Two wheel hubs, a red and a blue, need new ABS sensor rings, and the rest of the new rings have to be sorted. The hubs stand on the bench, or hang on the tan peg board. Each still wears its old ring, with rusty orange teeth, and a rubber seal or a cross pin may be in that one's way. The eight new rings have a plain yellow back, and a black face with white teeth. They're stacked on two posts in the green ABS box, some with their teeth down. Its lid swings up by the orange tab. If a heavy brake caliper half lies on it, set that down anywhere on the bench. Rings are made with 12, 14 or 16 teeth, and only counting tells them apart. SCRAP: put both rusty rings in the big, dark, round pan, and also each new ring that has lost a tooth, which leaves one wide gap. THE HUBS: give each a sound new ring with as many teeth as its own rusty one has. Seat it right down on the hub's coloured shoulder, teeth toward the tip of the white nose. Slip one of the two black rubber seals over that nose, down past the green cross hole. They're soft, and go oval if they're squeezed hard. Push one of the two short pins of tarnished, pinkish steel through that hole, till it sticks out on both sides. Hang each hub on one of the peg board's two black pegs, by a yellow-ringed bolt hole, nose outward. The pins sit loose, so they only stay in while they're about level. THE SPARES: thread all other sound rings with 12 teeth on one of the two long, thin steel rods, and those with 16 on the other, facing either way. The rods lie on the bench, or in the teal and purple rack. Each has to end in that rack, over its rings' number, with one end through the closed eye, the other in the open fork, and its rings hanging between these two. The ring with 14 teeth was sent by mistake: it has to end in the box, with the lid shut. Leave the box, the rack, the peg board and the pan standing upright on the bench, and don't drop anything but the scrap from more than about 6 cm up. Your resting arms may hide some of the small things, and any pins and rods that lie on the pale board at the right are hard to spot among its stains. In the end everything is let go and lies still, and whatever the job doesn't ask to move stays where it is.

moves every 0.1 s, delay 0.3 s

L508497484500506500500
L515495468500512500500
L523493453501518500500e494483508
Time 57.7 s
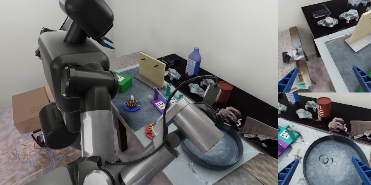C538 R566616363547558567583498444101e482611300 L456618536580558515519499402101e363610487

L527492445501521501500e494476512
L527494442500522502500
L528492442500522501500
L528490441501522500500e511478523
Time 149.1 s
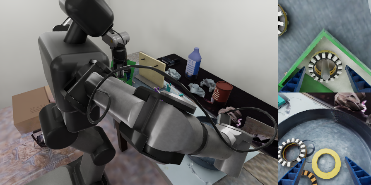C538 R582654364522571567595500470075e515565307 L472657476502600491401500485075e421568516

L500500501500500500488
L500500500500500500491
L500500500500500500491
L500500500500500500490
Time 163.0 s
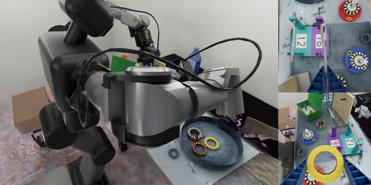C538 R533608392466559574592505538064e505548305 L516621446529584455414503450005e440552504

R477493532504498504490 L468503528487494494496
R482494528503498504490 L474501522489495494496
R482495528503498504490 L474502523489495494496
R481494528504499503490 L473501523489495494496
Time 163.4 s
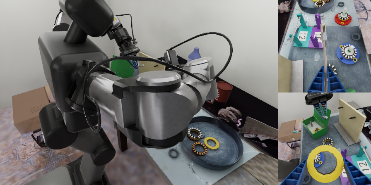C538 R520605412460549577591512540064e511553307 L497620461547563438418504443005e403559515

R481494527504499503490 L473502524489495495496
R481494527503498504490 L473502524489495495496
R481494528503499504490 L473502524489495495496
R474492540505499505490 L473503523490495495496
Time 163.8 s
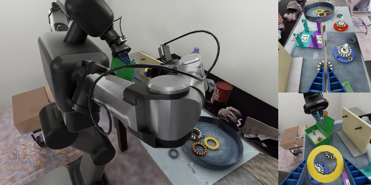C538 R513603424456544579590515542064e516558311 L486619469556547431421504438005e389558512

R466491550506498507490 L475503522490495495496
R461489554506497508490 L485503514494497498496
R461489554506497508490 L495503505
R461489555506497508490
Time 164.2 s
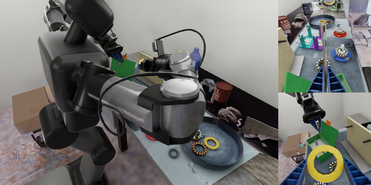C538 R504600438453536581588519543064e524565318 L476618478563530429425502434005e383557510

R463490555506498508490
R471493542504498505490
R478496529503498504490
R491498515
